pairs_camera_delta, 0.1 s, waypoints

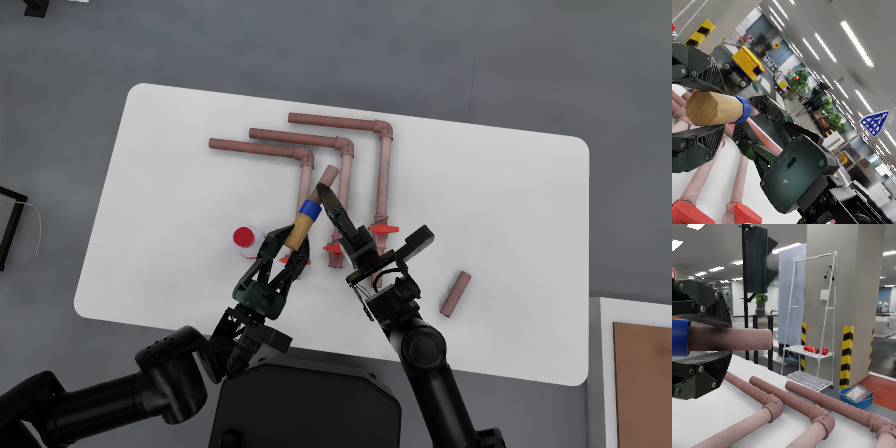R -28 -65 803, -50 -78 38, 13 37 92, 25. L -75 17 777, 47 -84 28, 64 54 54, 32. Camera 964, 0 -21 -98

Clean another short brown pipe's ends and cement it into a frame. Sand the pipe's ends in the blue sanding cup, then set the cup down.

R: position x=-4 y=+1 z=-1 rotation rx=+0.1 ry=-0.2 rz=-0.6 grip=-25 | L: position x=-1 y=-2 z=+0 rotation rx=-12.4 ry=+22.4 rz=-7.9 grip=-32
